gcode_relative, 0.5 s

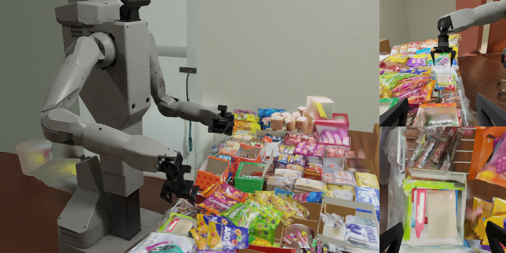R 577 -372 158, -1 36 -93, 99 16 5, 89. L 514 70 289, 14 -99 8, -99 -14 -1, 73. Base. Camera 1216 -1494 933, -45 83 -34, 88 48 0

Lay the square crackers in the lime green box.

M2
